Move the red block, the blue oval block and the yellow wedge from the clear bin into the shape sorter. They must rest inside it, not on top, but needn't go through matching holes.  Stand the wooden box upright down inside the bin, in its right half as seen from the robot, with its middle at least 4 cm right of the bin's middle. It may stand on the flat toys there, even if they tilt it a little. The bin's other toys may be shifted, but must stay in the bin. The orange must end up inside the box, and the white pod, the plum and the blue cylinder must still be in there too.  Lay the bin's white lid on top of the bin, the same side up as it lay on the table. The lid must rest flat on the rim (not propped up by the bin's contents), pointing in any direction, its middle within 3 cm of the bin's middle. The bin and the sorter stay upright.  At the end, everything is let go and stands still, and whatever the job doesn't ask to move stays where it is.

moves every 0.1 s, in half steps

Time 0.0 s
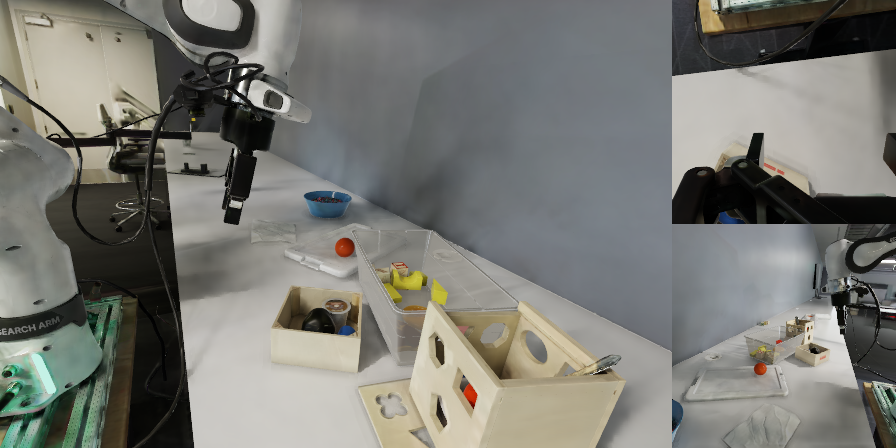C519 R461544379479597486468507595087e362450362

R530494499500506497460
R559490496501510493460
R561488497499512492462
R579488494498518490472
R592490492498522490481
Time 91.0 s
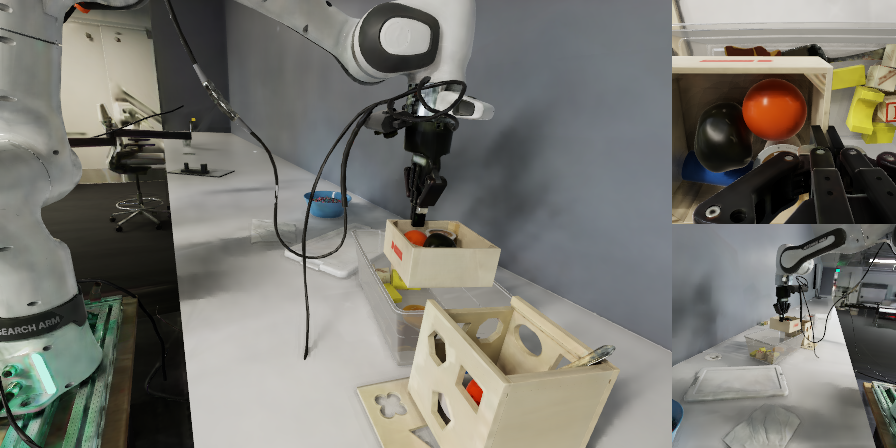C519 R540545390500600499488501599005e424455376

R504496501
R503496503
R502498501
hold
R499502504
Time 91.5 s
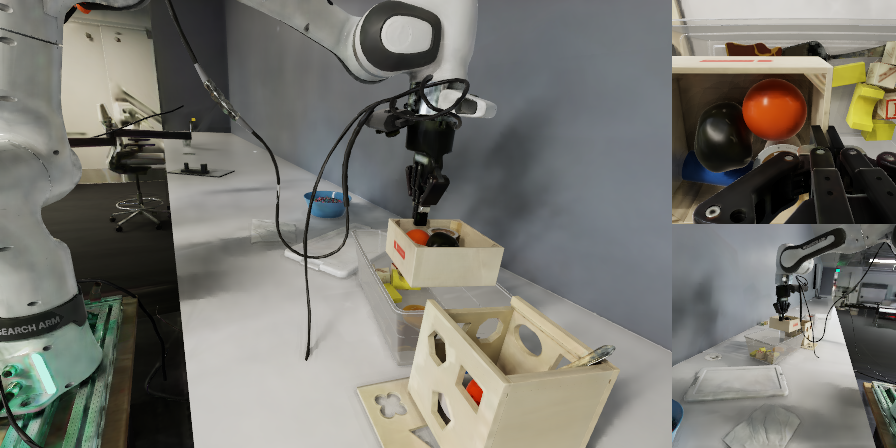C519 R541544390500600499488501599005e424455376

R499502504
hold
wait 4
R500524497
R503550497
R503578497
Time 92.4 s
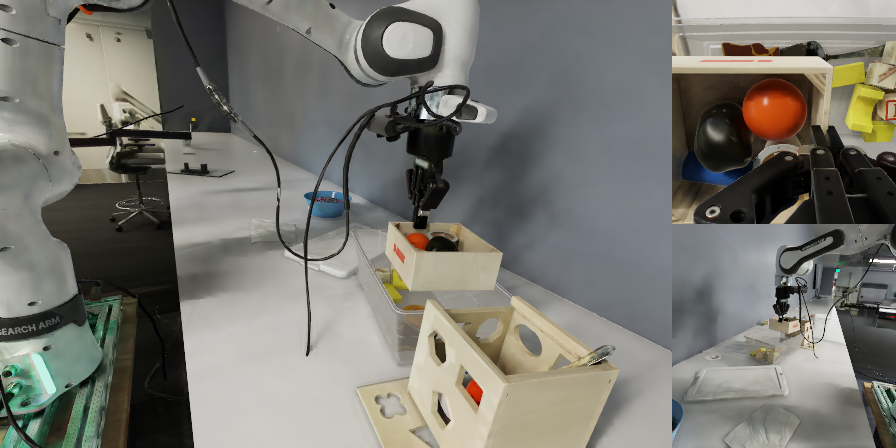C519 R541547391500600500488500599005e425456376

R500596497
R496582499
R493572499
R490560499
R490552499
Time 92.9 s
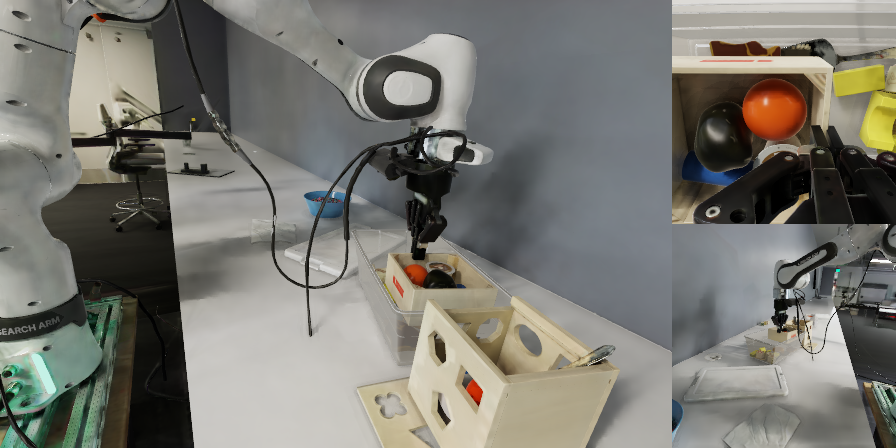C519 R542562390499600500488500599005e430459377

R490546499
R490534499
R490528499
R490524499
R489524501
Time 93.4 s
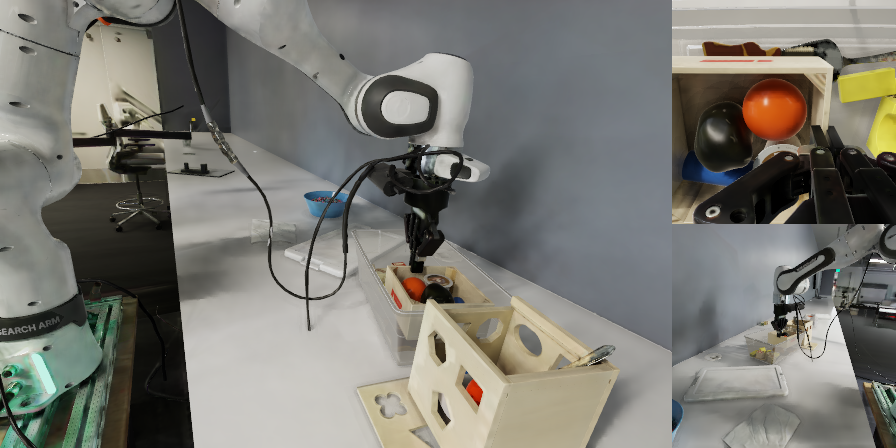C519 R542568390499600500488500599005e431460377

R489524501
R489526501
R489526501
R489522501
R489514501
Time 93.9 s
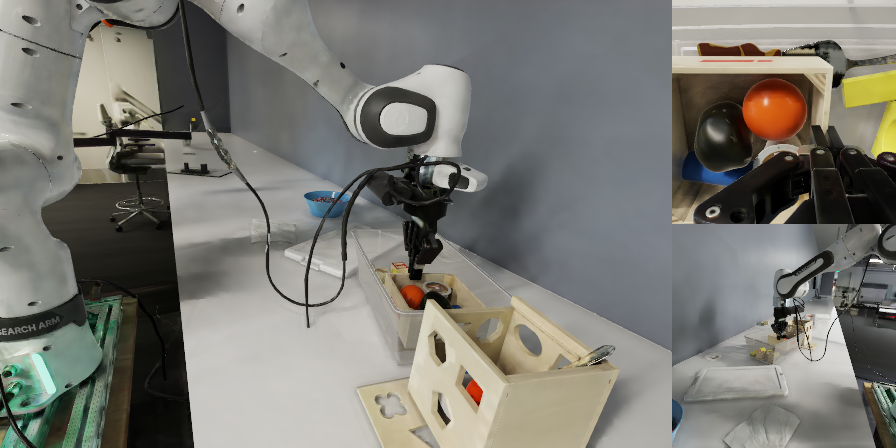C519 R542571390499600500488500599005e432461377

R489508501
R490504502
R489504501
R489504501501500498523
R489502501501500498523
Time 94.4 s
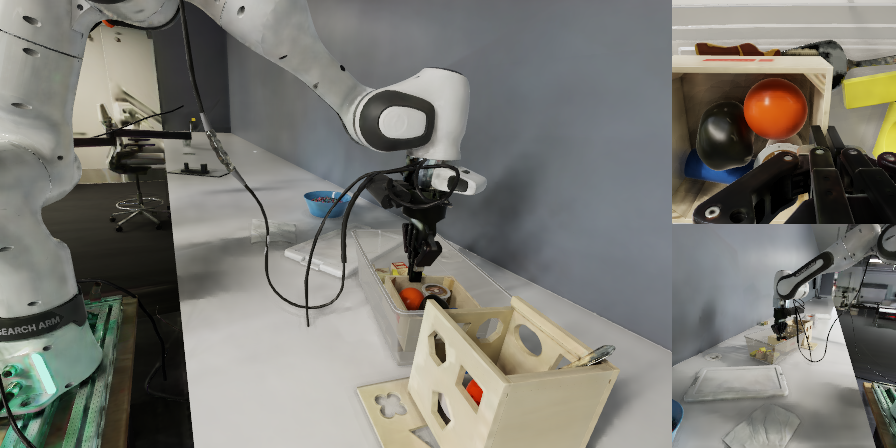C519 R542572390500600500488500599010e433461377

R490500499500500500521
R490498499500500500512
R492498501
R494498500
R496498502
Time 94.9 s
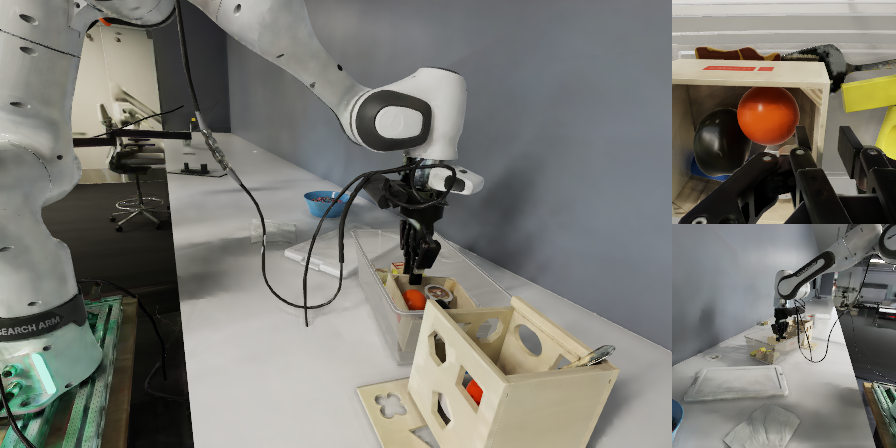C519 R541572390500600500488500599028e431460377

R499500502
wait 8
R503472500
R501442498
R494404513498494499500
R483374525494488500500
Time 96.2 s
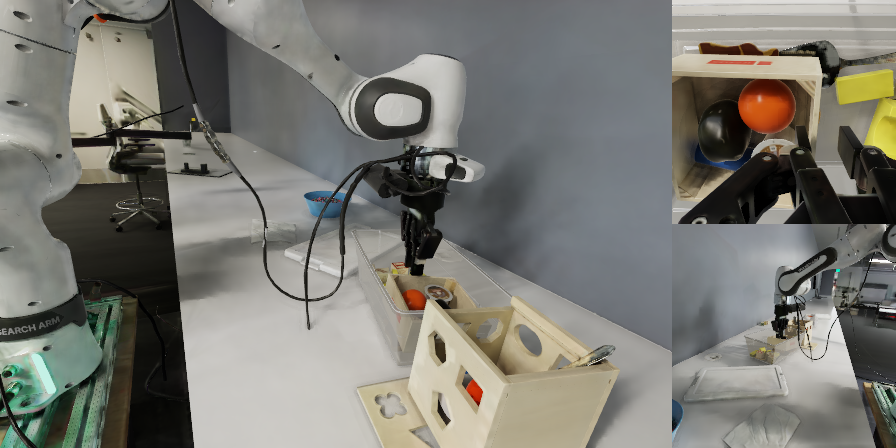C519 R541565392502600501487500599028e429458377

R468392549492482501508
R459420563489478498508
R453452570486478498506
R462480544487484500500
R459494541486486501500
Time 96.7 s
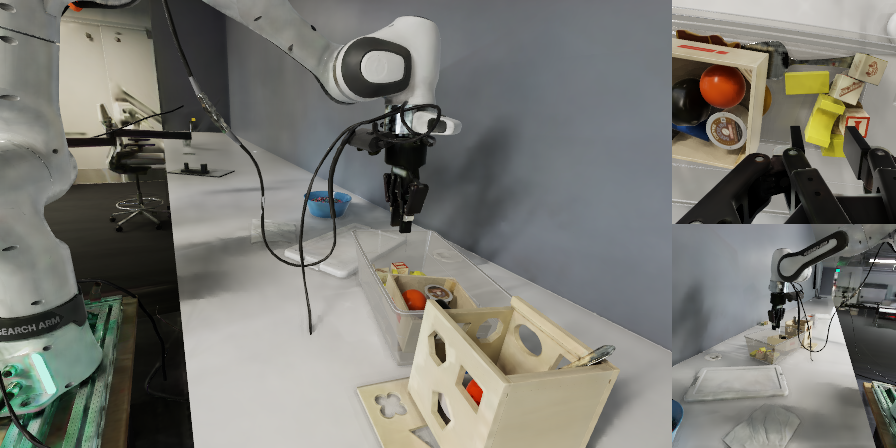C519 R536552406504600498474503597036e421454379

R458498543486486498500
R452498556484484497500
R462494541487490497500
R461496545488490495500
R462498547487488494500
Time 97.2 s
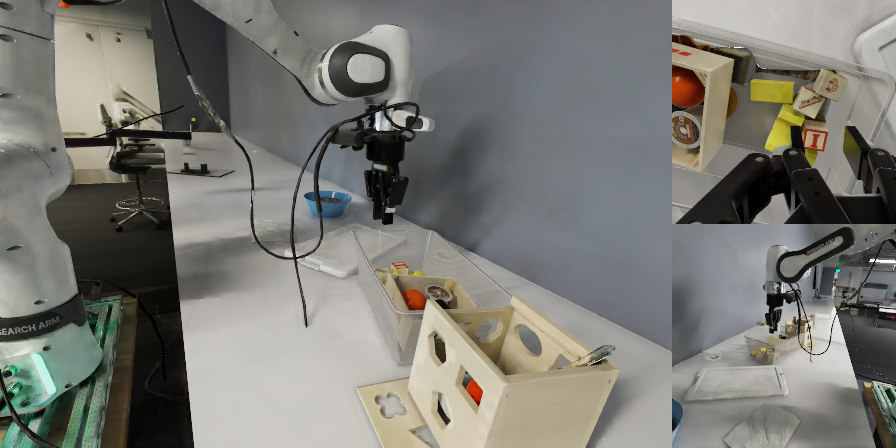C519 R529553417505600494465507593036e418453381

R459502557485486493500
R469502542488490492500
R468504546490490494500
R469504548488488492500
R466506558488486492500
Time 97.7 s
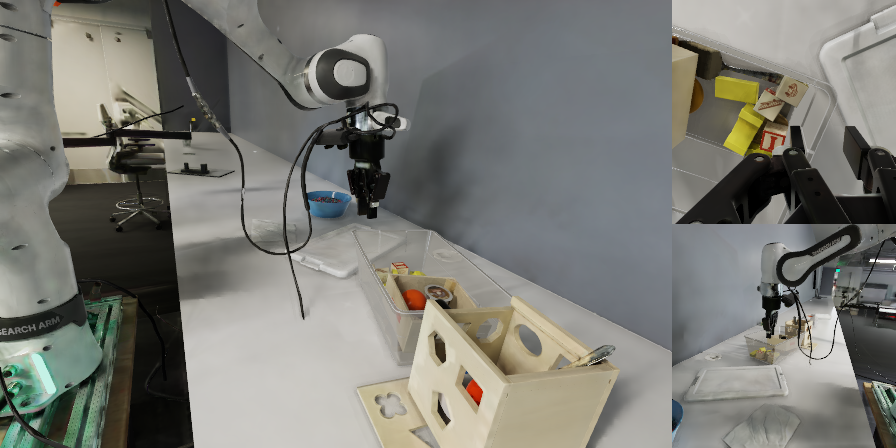C519 R522554430508599490456512589036e415452384

R473502543490490494500
R472504547489490491500
R473506550489488491500
R468510559488486490500
R475508544491490492500
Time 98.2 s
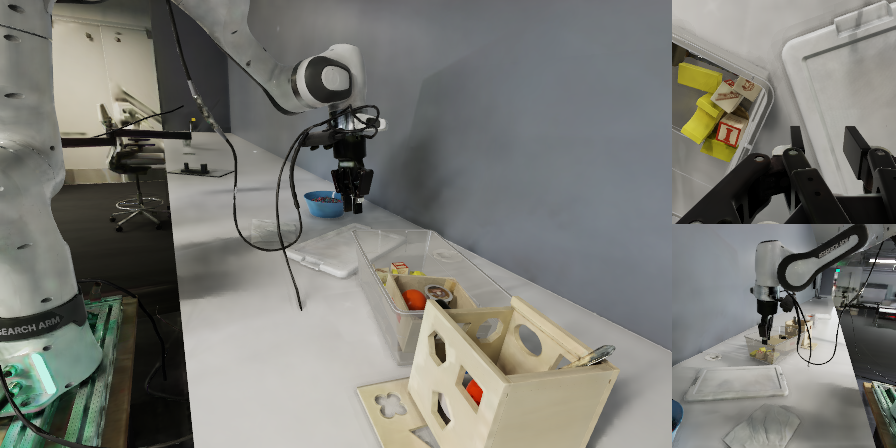C519 R515556442511599487448517584036e414452386

R475510547490490494500
R477512551488488492500
R475516563488486492500
R484516549491490492500
R483520554491490492500
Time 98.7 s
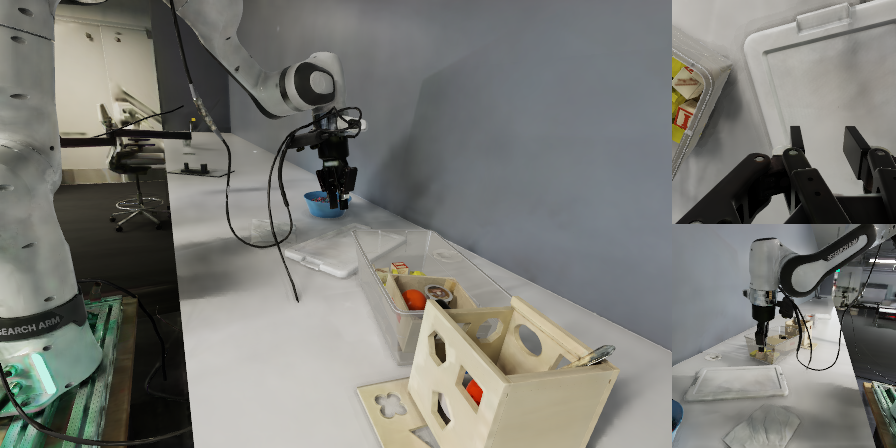C519 R508558454515598485441521578036e413453389

R486520556489490491500
R481524568489488491500
R490518555491490492500
R490520560491490492500
R494520566491488492500
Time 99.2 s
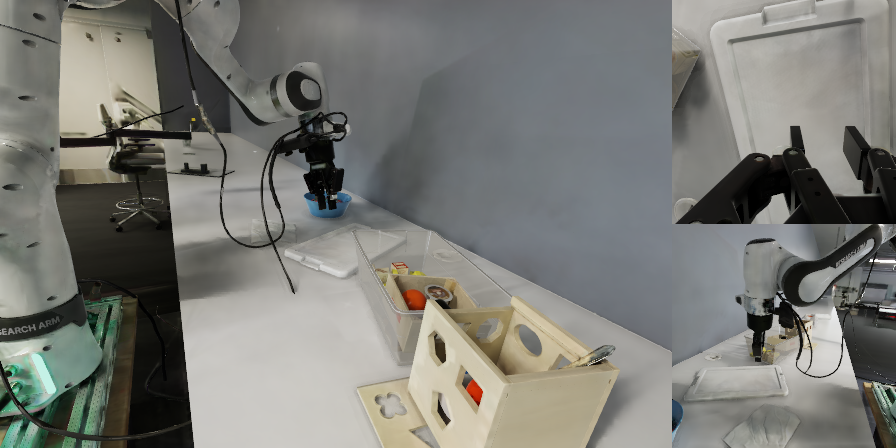C519 R501562464519597482434526571036e414454393

R489522577491486492500
R496518563492492493500
R495520564491492492500
R499518560491492492500
R499518560490492494500
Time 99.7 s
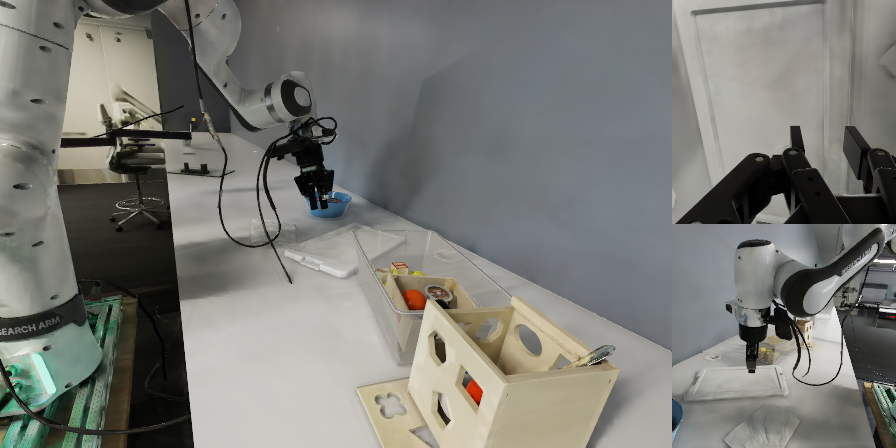C519 R495565476523596482429529564036e415456398

R498516554490494494500
R503512542490496494500
R508510533491498495500
R511506528491498495500
R512504523491500495500
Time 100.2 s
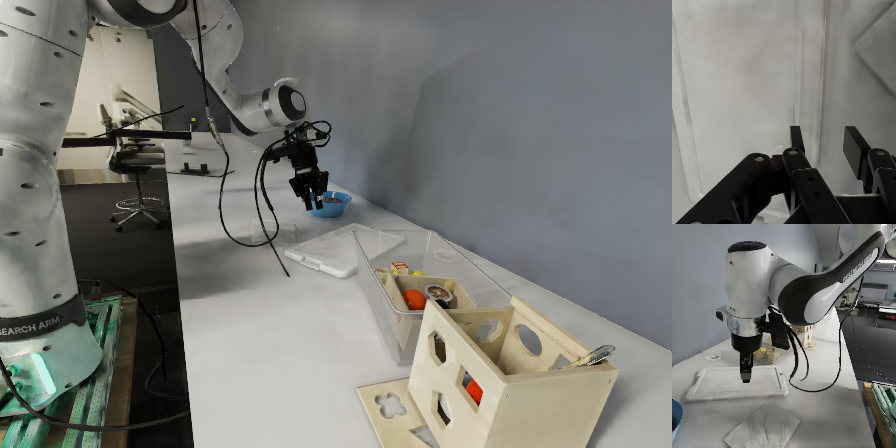C519 R492568484525595482426531559036e417459402

R511504520491500495500
R511504518492500493500
R511504518492500493500
R510504516492500493500
R512502513494502495500
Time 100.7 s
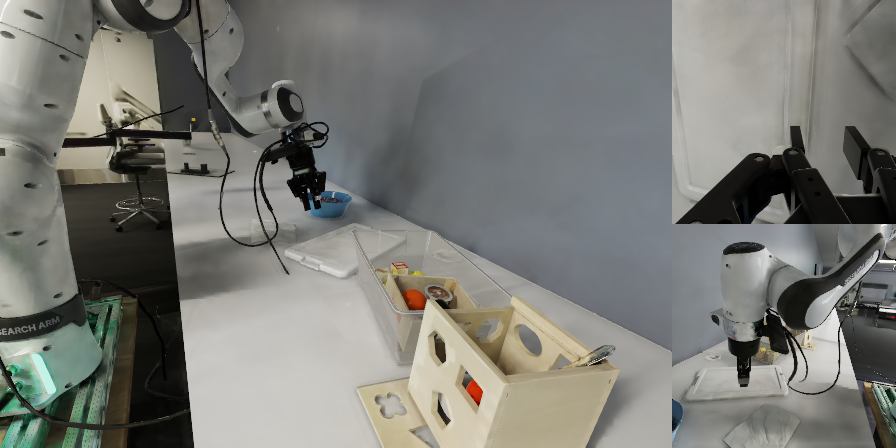C519 R490569487526595481424532557036e418460404

R516500509494504495500
R517500504494504495500
R519498503493504496500
R518498500493504496500
R517498502494504495500
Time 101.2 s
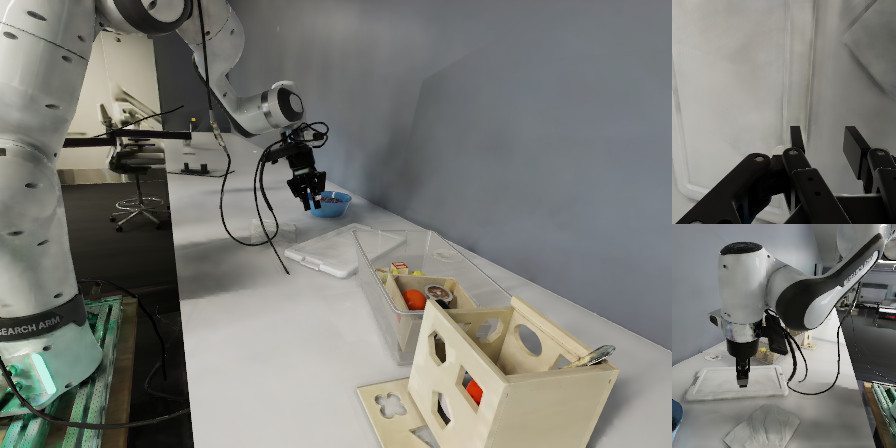C519 R491569488527594480425533557036e418461405

R516500503495504496500
R510502504
R504502501
hold
hold
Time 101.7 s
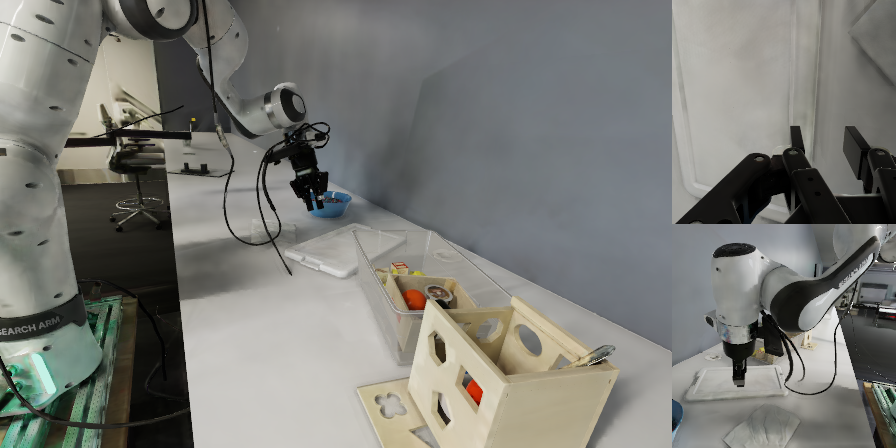C519 R493570488528594478426535557036e420462406

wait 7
R508516494
R518536489500504500500
R528560482
R533578481
R531578485
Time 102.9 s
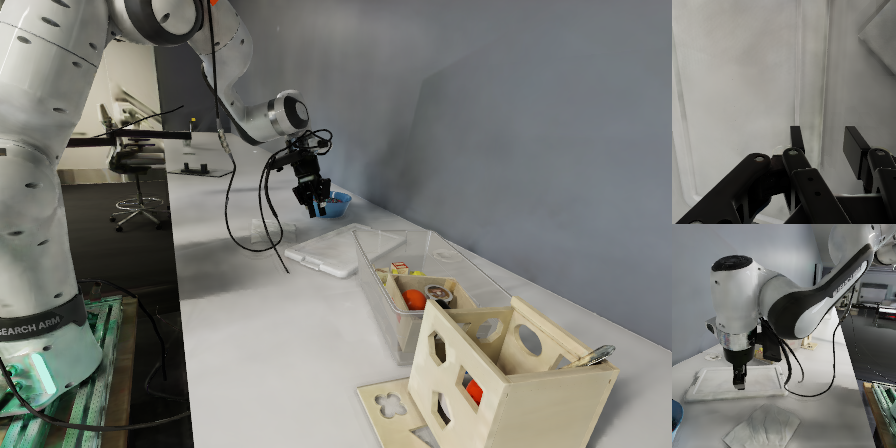C519 R495575486527593476427536558035e421464408

R526572488
R523560491
R518546494
R515538495
R515532495
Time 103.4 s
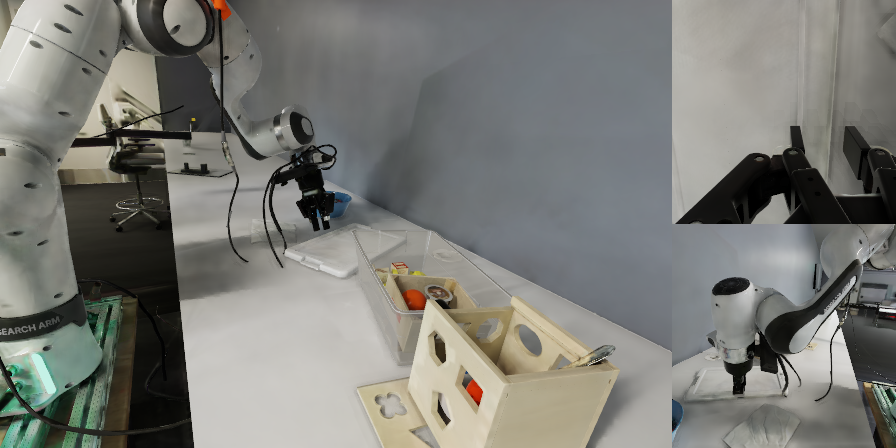C519 R498584484527593475427536558035e425467410

R514528493
R514526493
R514522493
R514522493
R514520493
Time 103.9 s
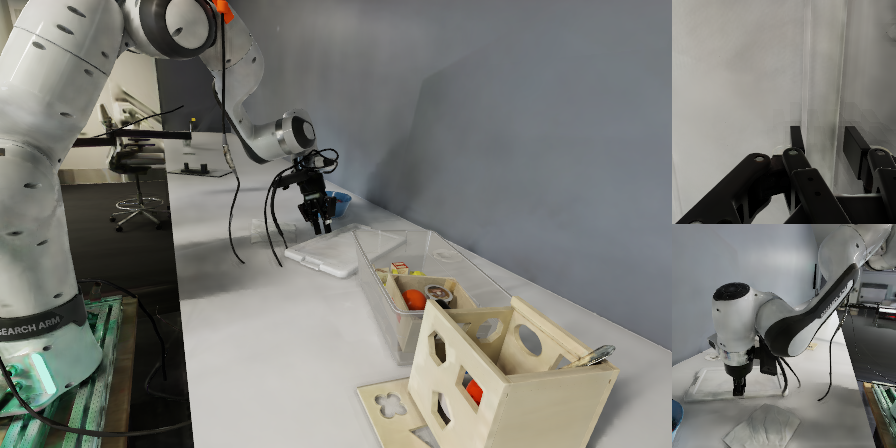C519 R499586483527593475427536558035e426468410

R512520495
R512520495
R511518496
R511518496
R510518495
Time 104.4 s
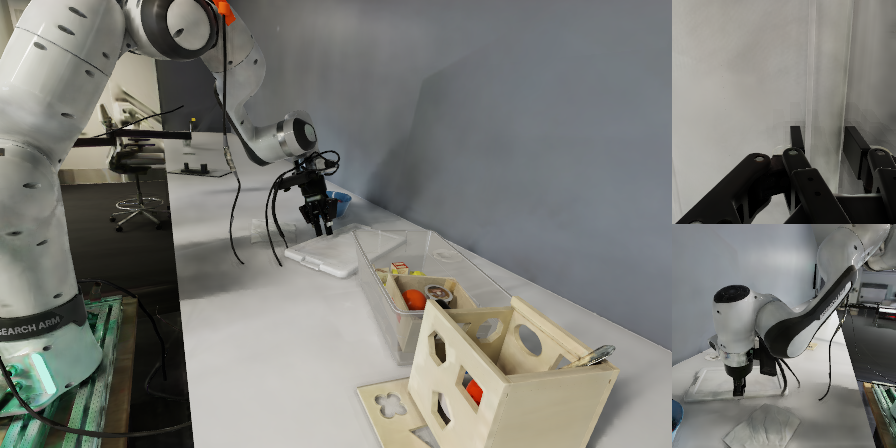C519 R500587482527593475427536558035e426468410

R508516497
R508516497
R507514498
R507514498
R505512497
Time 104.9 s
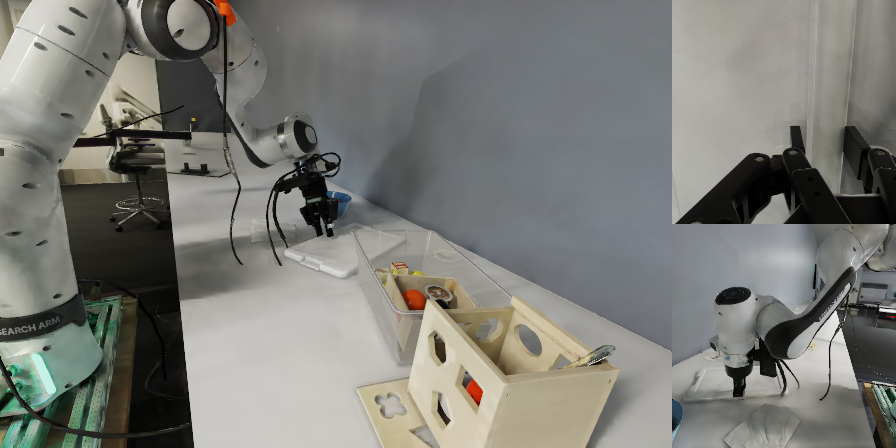C519 R501589482527593477427536559035e427469410

R504508498
R501506498
R500506497
R500506497
R500506497
R498506496
R498504496
R498506496
R498506496
R498506496
R498506496
R498506496500500500464
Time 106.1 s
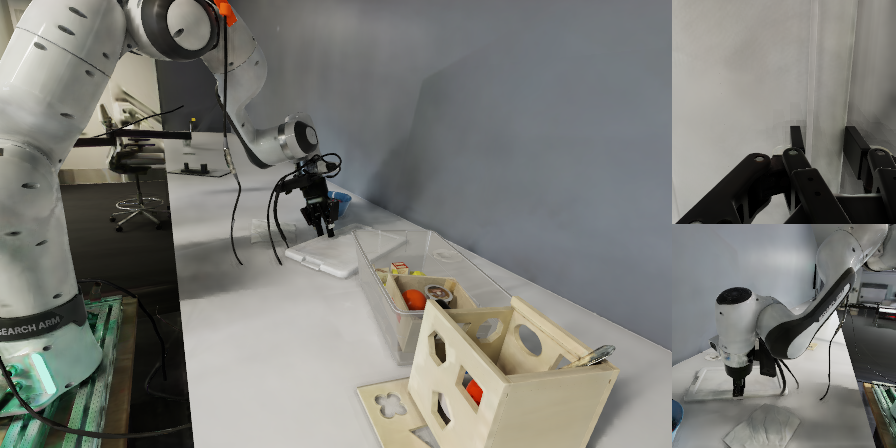C519 R501589482528594478427535559034e427469410

R498506496500500500464
R498504496500500500467
R498502496499502502474
R498500496499502502474
R498500496499502502474
R498500496
R498500496
R498500496
R498500496
R498500496
R498500496
R498500496
R498500496
R498500496
R498500496
hold
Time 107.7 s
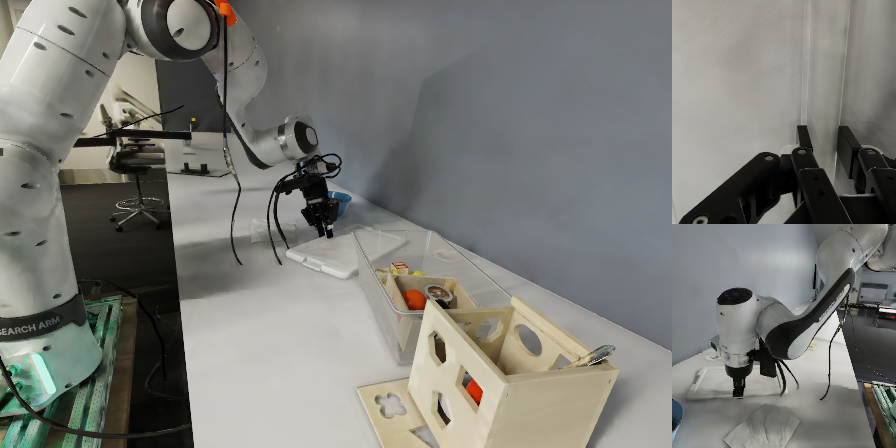C519 R501589482528594478427535559026e427469409

hold
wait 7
R497502503
R497502503
R494490510
R490478518
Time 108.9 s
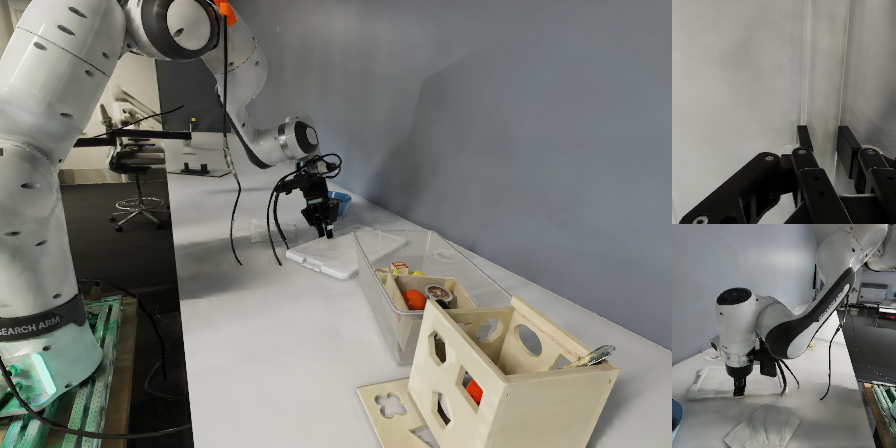C519 R501589481527593477428536559025e427469410

R483454535
R477430554
R480388560
R487354555502494494490
R496330539502492494490
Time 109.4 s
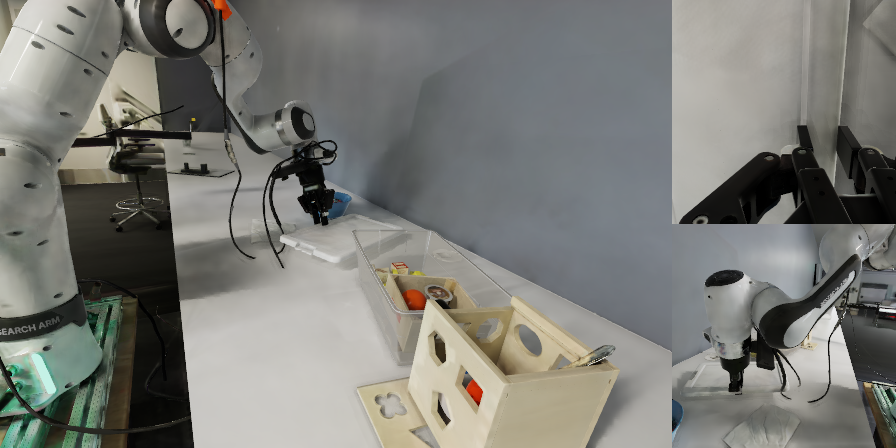C519 R497578487525594476428535561025e424467410

R500318524502492494490
R503360515503492497490
R508368491503484497490
R512374471503478497490
R520388446503472497490
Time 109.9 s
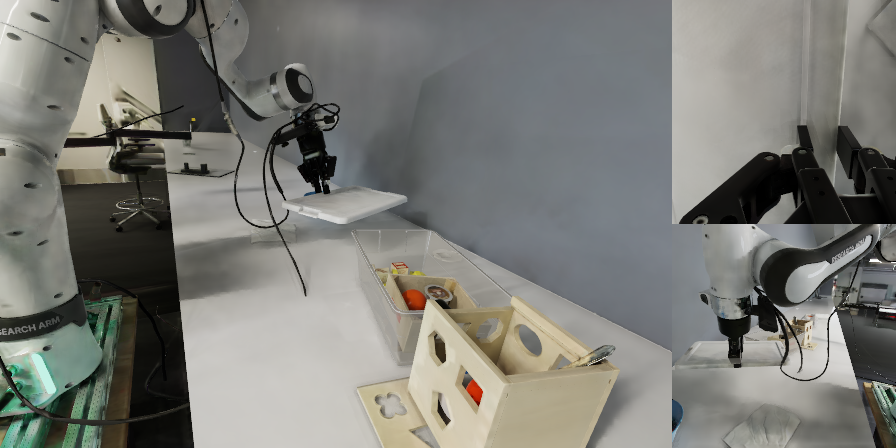C519 R498556486526594477426535557025e418461404

R521402426503472497490
R519418411501470496490
R517438407504470495490
R517452407505468494490
R518460405507468492490
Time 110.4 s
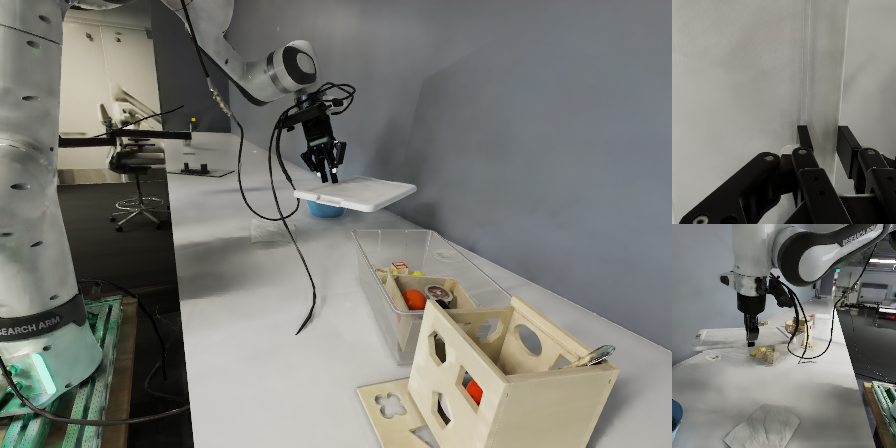C519 R503546470528594480418534546025e411454394

R511466433507474492490
R509470434507474492490
R511472433507472492490
R515472421507470492490
R514472438507476492490
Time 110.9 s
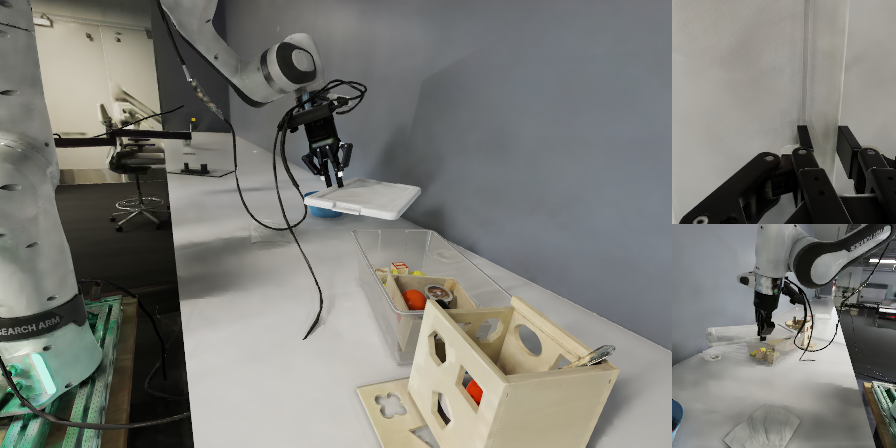C519 R506546456529594484413533536025e405450386

R515472434505476491490
R513474432506474490490
R517476422506470490490
R514474441507476492490
R514474438507474492490
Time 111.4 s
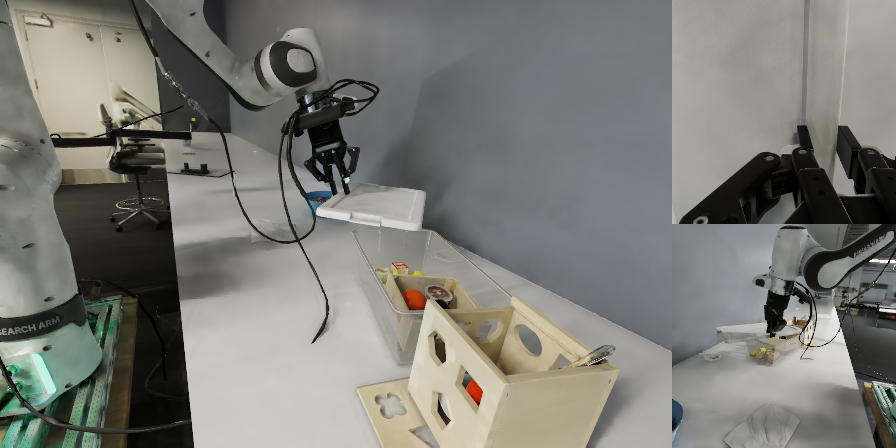C519 R509546442530594487409533526025e399447380

R515474436505472491490
R520478425506470490490
R517476443506476490490
R517478441506474490490
R517478438506472490490
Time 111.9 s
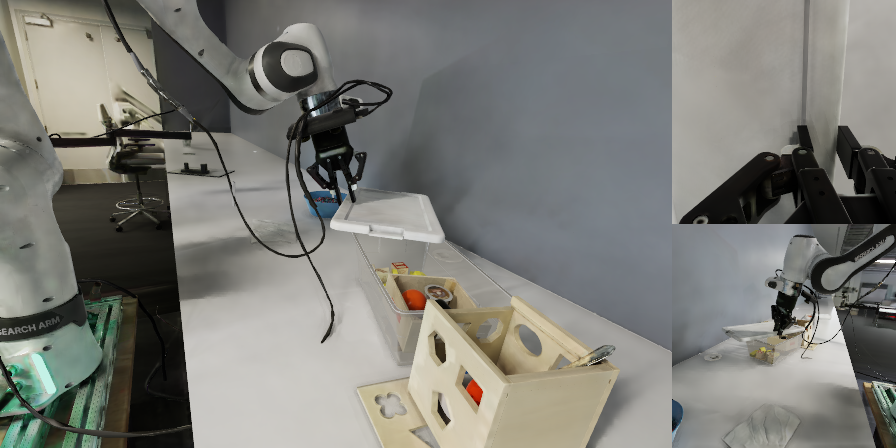C519 R512547428531595492407532516025e395446375

R521480426506470490490
R517478443505476488490
R518478442505474488490
R517480441505472488490
R522482429504470490490
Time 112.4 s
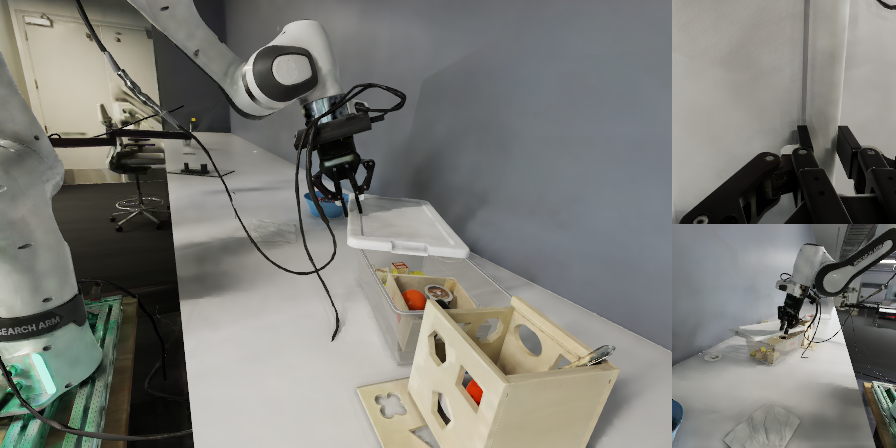C519 R515549415531595497405532505025e393446372

R519478445504476490490
R521480442505476488490
R523482443505472488490
R524484439505472488490
R522480450503476487490
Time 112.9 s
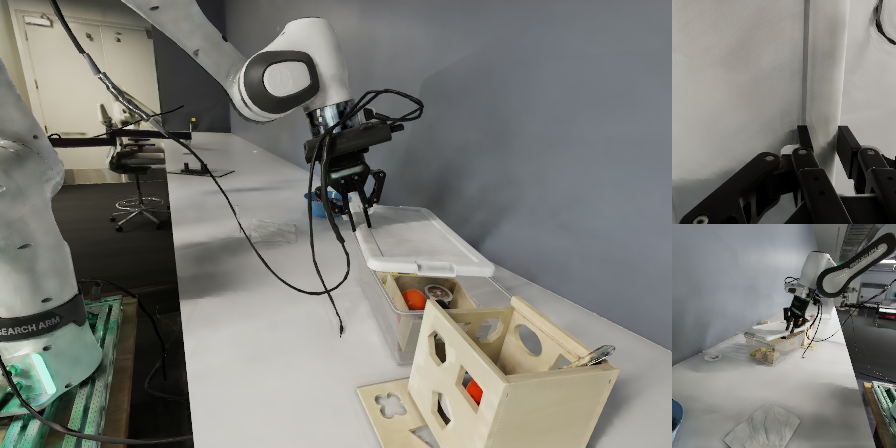C519 R517552401531595501405531494025e392446369

R520478459503478487490
R518478470503480487490
R517476475503480487490
R517476477503482487490
R516474485503484487490
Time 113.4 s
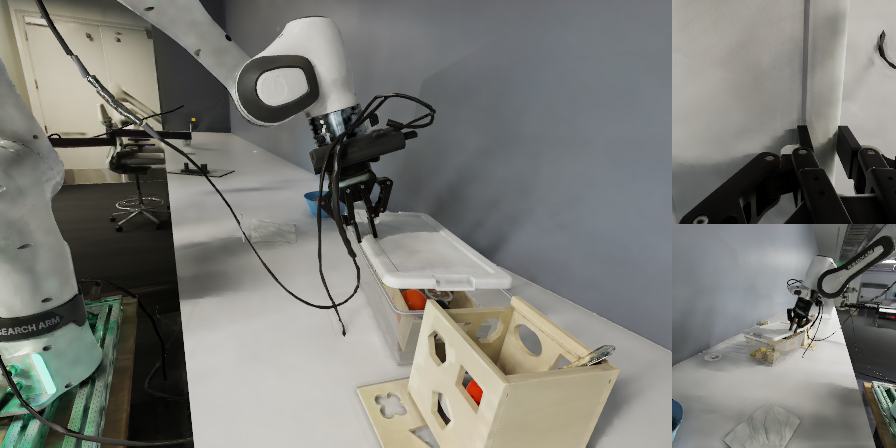C519 R519553392531595504406531487025e393446367

R514474493503486487490
R514474496503488487490
R514474499503488487490
R515474497503488487490
R517474496503488487490
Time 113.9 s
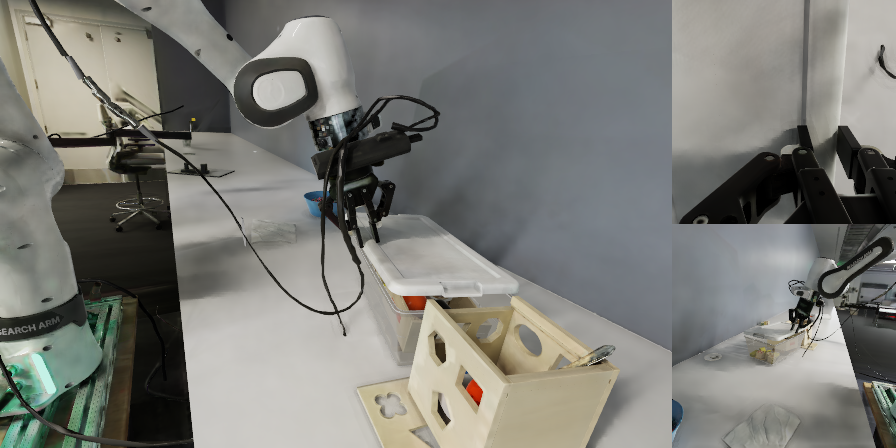C519 R519554389531595505406531484025e393446366

R516474500502488489490
R515472505502490489490
R515472510502492489490
R515472513504492490490
R515472513504492490490
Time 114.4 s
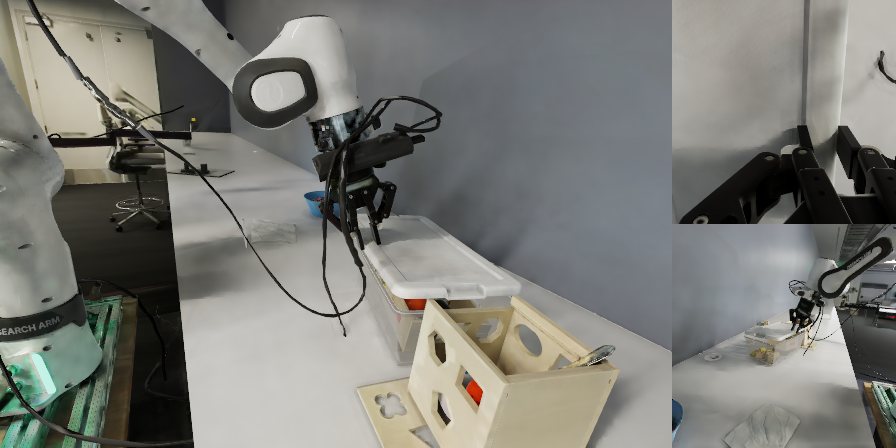C519 R520554388531595506407532483025e393446366

R514472512502492489490
R512474510502494489490
R508478507502496491490
R502488501
R497496500
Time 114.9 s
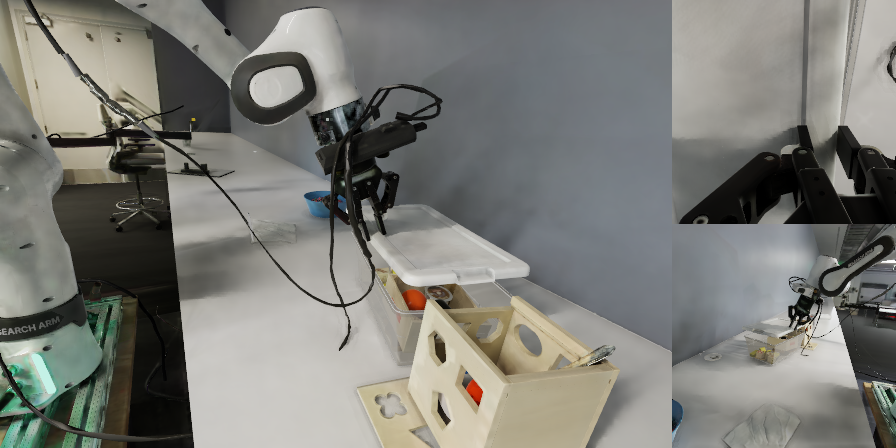C519 R522550389536593508409537481025e392446365

R496502499
R497504500
hold
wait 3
R501516498
R503528500
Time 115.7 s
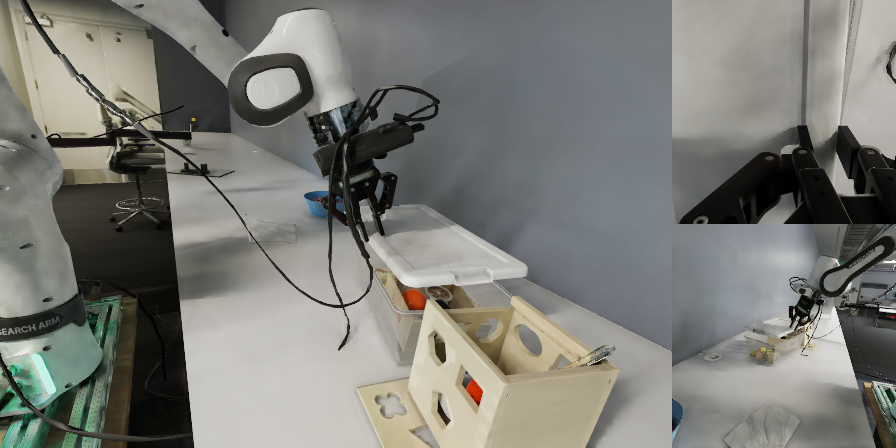C519 R521551389536593508409537481025e391446365

R503536500500500497490
R504534501
R506534500
R506530500
R508528499
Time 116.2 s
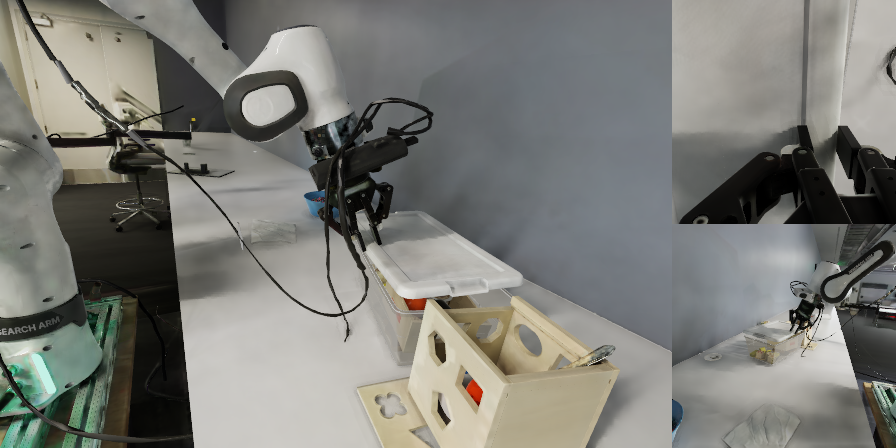C519 R520556389537592508410538481025e393446365

R508528499
R508528499
R508528499
R508522499
R508516499
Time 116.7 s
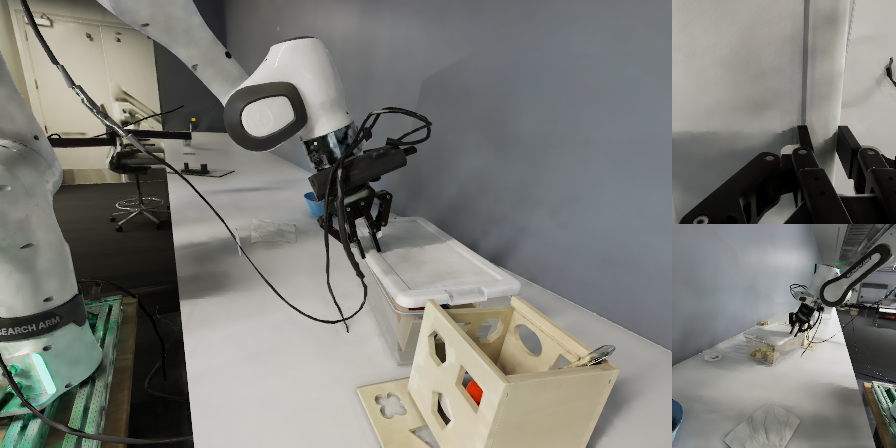C519 R520559389537592508410538480025e395446366

R509512502
R507508501
R507508501500500500520
R507504501500500500520
R506502500500500500520
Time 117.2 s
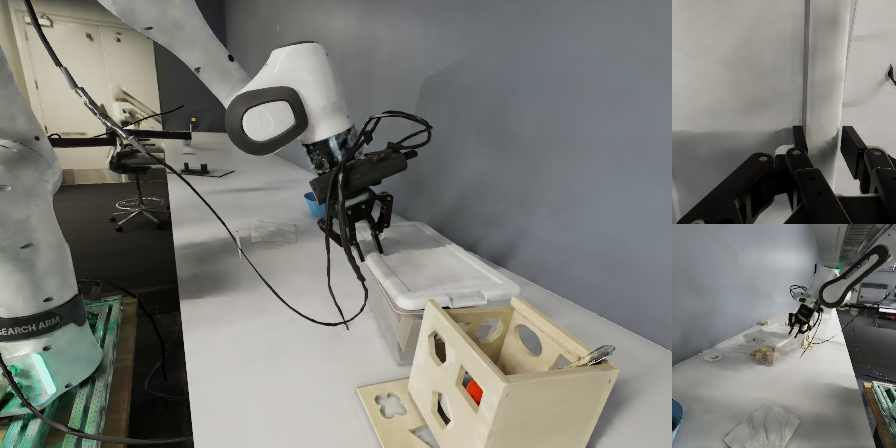C519 R521560389538592509410539481036e396446367

R506502500499500502513
R504500498
hold
hold
hold
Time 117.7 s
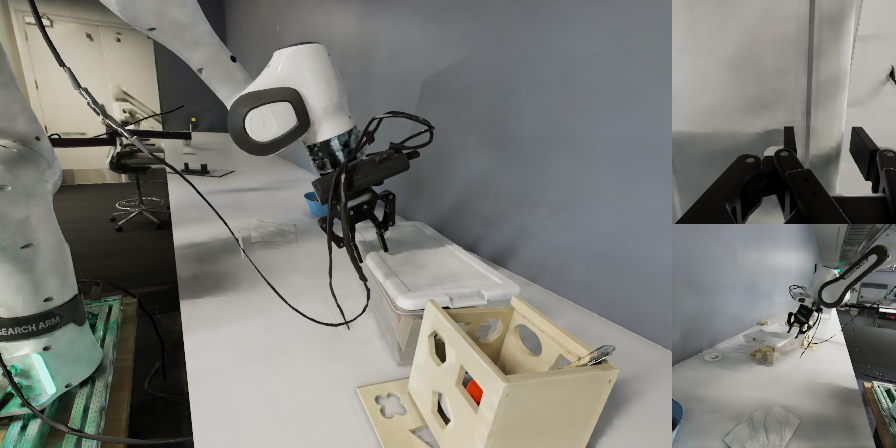C519 R522560389538592508410539480045e397446367

hold
hold
hold
hold
hold
hold
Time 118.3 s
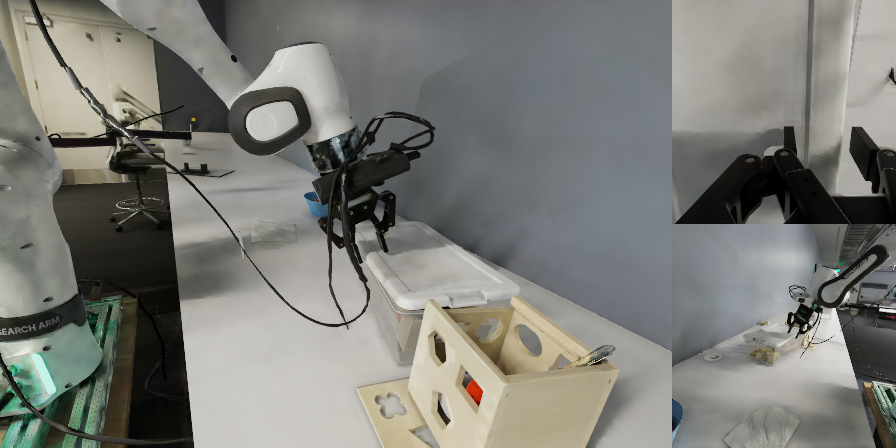C519 R522560389537593508410538480045e396446367

hold
hold
R494472500
R493446499
R487406500
R480376499
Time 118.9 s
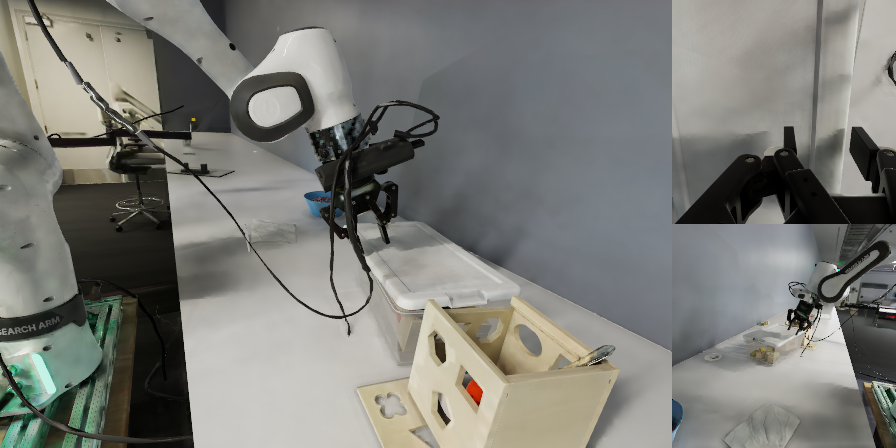C519 R522554389536593508409537480045e394446366

R477376496
R475388492
R479430490
R485464490498506499500
R489488491497506497500
